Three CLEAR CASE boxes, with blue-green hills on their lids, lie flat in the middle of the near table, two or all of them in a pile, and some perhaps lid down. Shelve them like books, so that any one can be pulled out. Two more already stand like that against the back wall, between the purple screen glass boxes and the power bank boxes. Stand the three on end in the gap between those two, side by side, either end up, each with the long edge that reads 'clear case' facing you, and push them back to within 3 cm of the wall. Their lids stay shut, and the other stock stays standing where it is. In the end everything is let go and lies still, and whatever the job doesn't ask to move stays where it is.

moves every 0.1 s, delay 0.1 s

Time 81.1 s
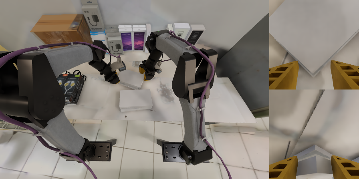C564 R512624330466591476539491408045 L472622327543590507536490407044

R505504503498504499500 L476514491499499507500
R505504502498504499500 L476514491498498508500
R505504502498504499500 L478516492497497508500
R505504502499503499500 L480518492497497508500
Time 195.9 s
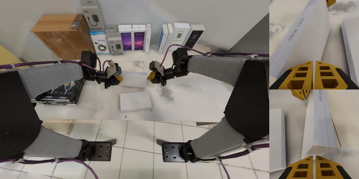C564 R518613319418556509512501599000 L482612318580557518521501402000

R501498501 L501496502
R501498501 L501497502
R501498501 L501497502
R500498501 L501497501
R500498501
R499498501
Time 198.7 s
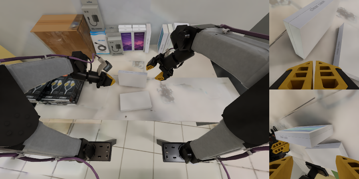C564 R521600319442581502564547440070 L470611315579561513545458422000

R500503493451567490518 L489502483465484498500
R501503492455565490510 L490503483467485497500
R501503492458562490500 L491503483468486497500
R502503492465551491500 L493503483472489498500
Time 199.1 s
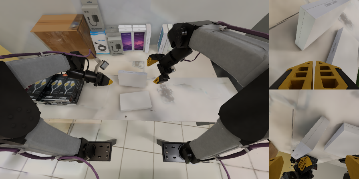C564 R521600320448585501516511402088 L466611314578561509554440441000

R501503492475535492500 L493501484473489498500
R501503492484520494500 L493500484472488498500
R501503491489511495500 L493501484474489498500
R500503491492506495500 L496502485479492499500
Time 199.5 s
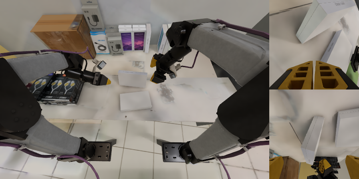C564 R521600320450587500489494401088 L464610313579561506558430458000

R500503492494504496500 L499502486484496499500
R500503492495502496500 L500502487488498499500
R500502493496501497500 L500502489490498499500
R500502495497500497500 L500502488491498499500
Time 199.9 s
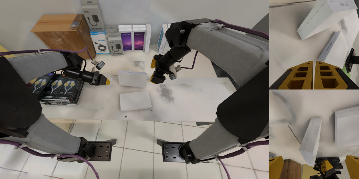C564 R521600318452588498486490401088 L464610312579561504558427465000

R501501498 L500502490492499500500
L500502492494499500500
L500502494496500500500
L500501497
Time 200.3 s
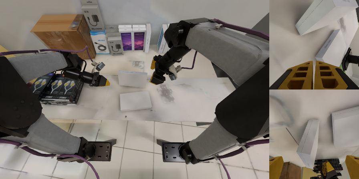C564 R521601318454589496486489402088 L464610310579561501559425470000

L500501498
hold
hold
hold
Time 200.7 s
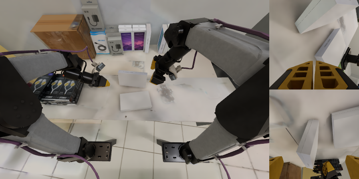C564 R521601318454589496486489402088 L464610309579561500559424471000

R499501506499500501500
R499503513496500501500
R497505516494500502505
R496508514492500502505
R490510503489500503500
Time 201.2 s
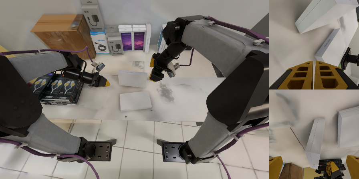C564 R520603324455589493486485402092 L464610309579561500559424471000

R484511497488500504500
R486507493490500504500
R482506491491500505500
R482504491491501505500
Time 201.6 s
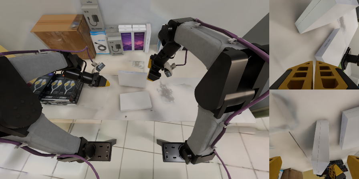C564 R518607324455588486487478403092 L464610309579561500559425471000

R482504492492501505500
R486504493492501504500
R488503493493502504495
R488502494493502504495
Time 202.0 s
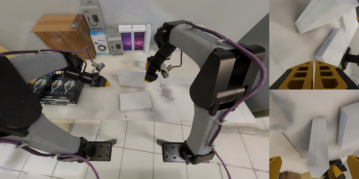C564 R514609324454587482487473404091 L464611309579561500559424471000

R488503494493502504500
R487504494493501504500
R487504493493501504500
R489502493494502504500
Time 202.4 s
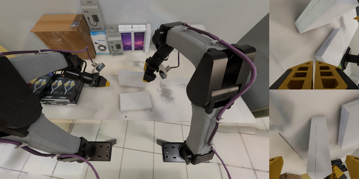C564 R512611323454586479487470405088 L464611309579561500559424471000

R492499494495502504500
R494498495496502504500
R494498495496502504500
R495498495496502504500
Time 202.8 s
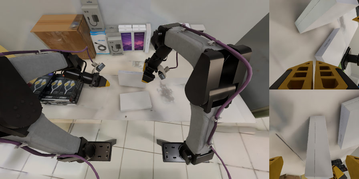C564 R512611323454586478487469406088 L464611309579561500559424471000

R495498495496501504500
R496499496497501503500
R497500496497501502500
R499501497
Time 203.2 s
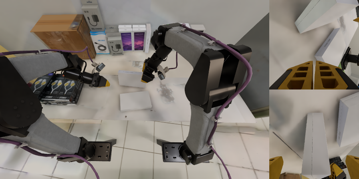C564 R510610323451584477487467406088 L464611309579561500559424471000

R500501497
R501502498
R501502498
R501502499
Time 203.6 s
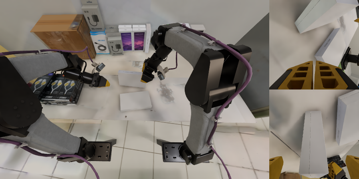C564 R510610322450583477487466407088 L464611309579561500559424471000

R501502499
R501502499
hold
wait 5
R500500501500500500460
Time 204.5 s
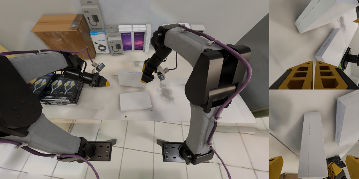C564 R510610322450583476487465407078 L464611309579561500559424471000

R500500501500500500460
R500500501500500500460
R500499501501500500460
R500499501501500500461
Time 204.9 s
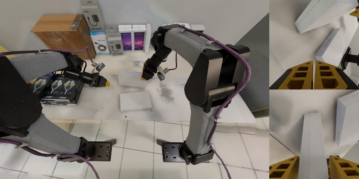C564 R510611322450583476487465407028 L464611309579561500559425471000

R500499501501500500473
R500499501501500500473
R500499501501500500473
R500486501504500501490
R500475501508500502490
R500463502516500504490
R500452502523500506490
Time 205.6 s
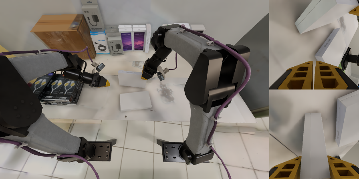C564 R510611321450584477487466407028 L464611309579561500559425471000

R502446506526495501490
R501441513527491498490
R498444519528486496490
R498446517527483494490
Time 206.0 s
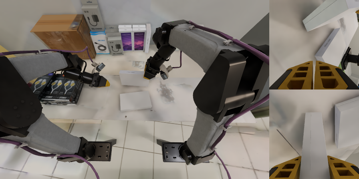C564 R513605322458590487489481402027 L464611309579561500559425471000

R499450513524482492490
R501453511523482490490
R503456513522482489490
R504461514522481489490
